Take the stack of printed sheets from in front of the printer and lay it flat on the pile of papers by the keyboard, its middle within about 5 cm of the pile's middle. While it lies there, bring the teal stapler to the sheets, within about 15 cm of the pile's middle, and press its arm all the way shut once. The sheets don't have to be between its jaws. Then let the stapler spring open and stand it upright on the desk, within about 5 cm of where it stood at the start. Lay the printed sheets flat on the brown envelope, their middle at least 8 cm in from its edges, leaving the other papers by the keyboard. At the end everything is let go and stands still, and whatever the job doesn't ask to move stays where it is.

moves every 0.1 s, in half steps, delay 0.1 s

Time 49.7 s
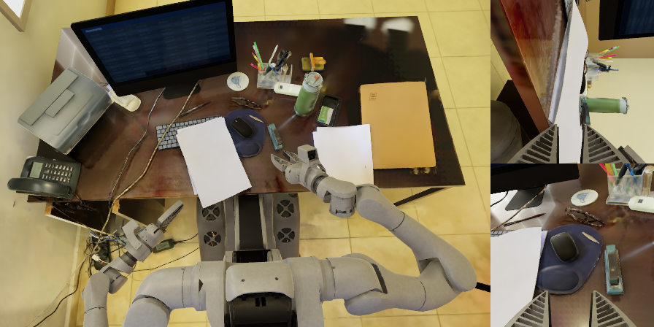C571 R528761349457567560590528534042e623723243 L436790311562515577509401513025e399716192

R471540491487508536500e466546442
R470546489485510541500e458550431
R471550485483510545500e448550421
R474554479484512548500e439546411
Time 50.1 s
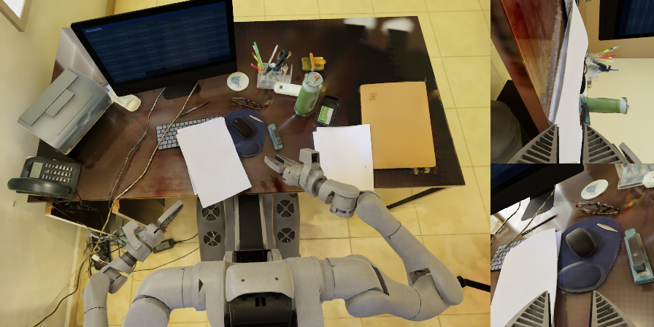C571 R521769347442558557580554526042e616731230 L436790311562515577509401513025e399716192

R476558472484514549500e429538403
R480558463484516548500e421530402
R483558455485518546500e415520402
R479554447488518544500e412510405
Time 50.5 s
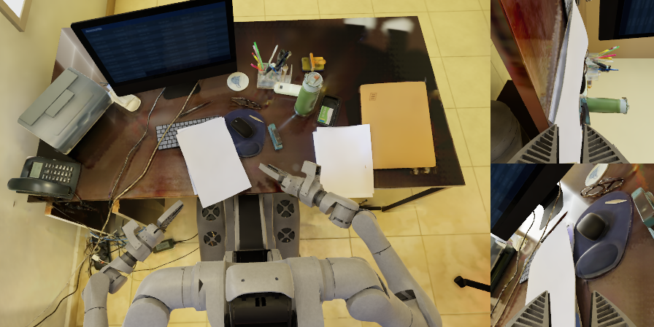C571 R515779340430541558559580514042e601737213 L436790311562515577509401513025e399716192

R479550441489516541500e411500413
R481542437490516537500e414492423
R481534437490514533500e418486433
R479528441492512527500e427484445
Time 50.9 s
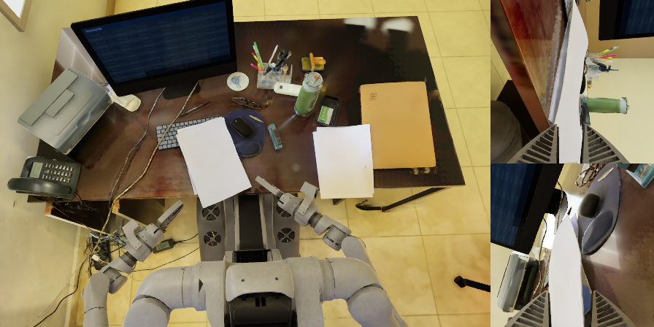C571 R511786329427525564536593504042e586737197 L436790311562515577509401513025e399716192

R478520449494510521500e437484457
R482514461496508516500e454486470
R488510474498504510500e472490483
R494508487e488496493
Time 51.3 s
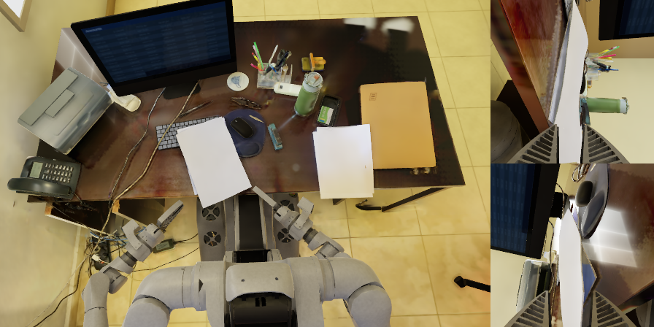C571 R508788321428518567525597501042e576734190 L436790311562515577509401513025e399716192

R496504494
R495502496
R495502496
R495502496
R495502496
R495502496
R495502496
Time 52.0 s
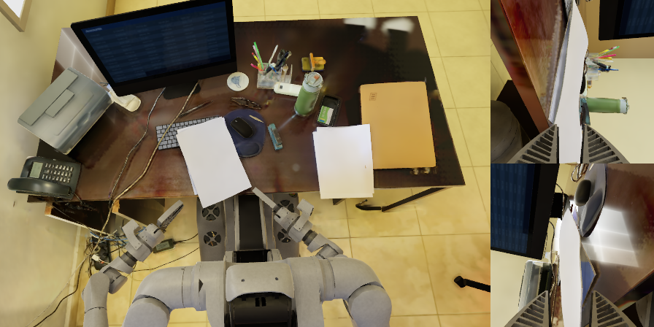C571 R508788321428518567525597501042e575734190 L436790311562515577509401513025e399716192

R497502497
hold
hold
hold
R496504505500500500484
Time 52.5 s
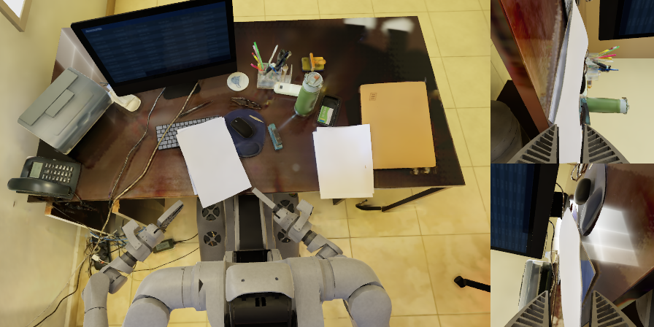C571 R508788321428518567525597501042e575734190 L436790311562515577509401513025e399716192

R492508510499500502484
R487510517499500502492
R485512522
R489510519
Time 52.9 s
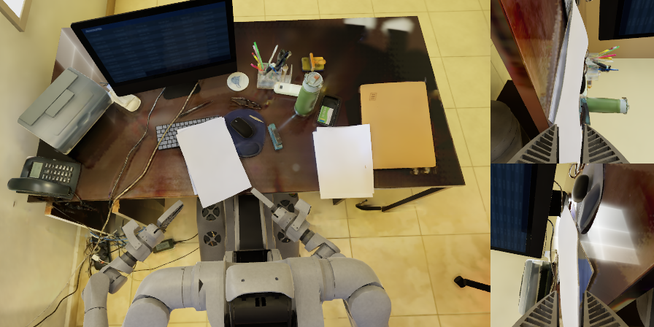C571 R505791322428518567524597500024e574736192 L436790311562515577509401513025e399716192

R489508519
R485508522
R488506521
R488504521
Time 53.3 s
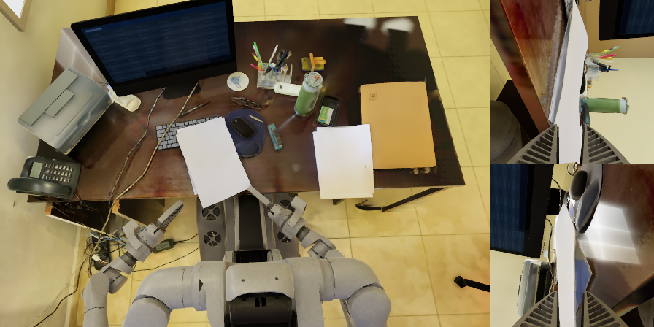C571 R502792325427518566524597500024e572739194 L436790311562515577509401513025e399716192

R485504524
R490502522
R489502524
R485506524
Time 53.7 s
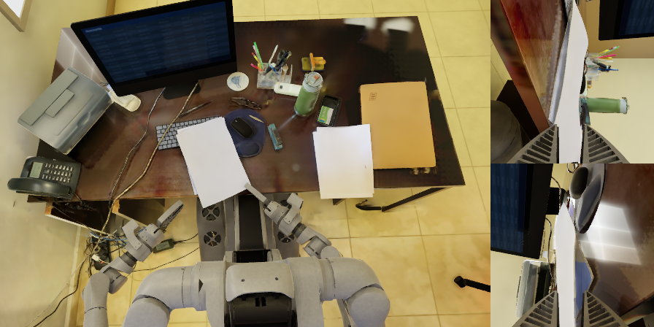C571 R499793328427518566524597500024e570741197 L436790311562515577509401513025e399716192

R488502521
R492500521
R493502519
R497502514501502498476
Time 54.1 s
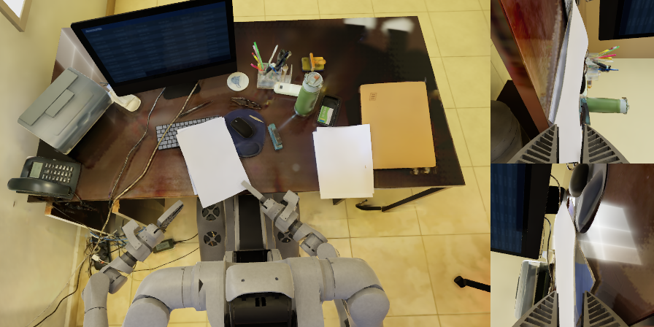C571 R496794331427518566524597500024e569743199 L436790311562515577509401513025e399716192

R503500510501502498476
R504498508500502500493
R502496507
R502496507
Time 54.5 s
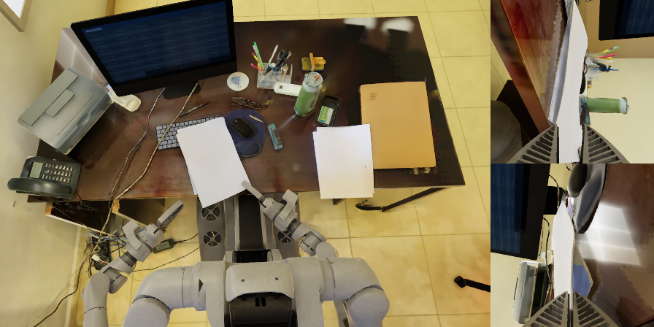C571 R496794331428518567524597500002e568743199 L436790311562515577509401513025e399716192

R502496507
R503488503
R503480499
R502474494497500503499
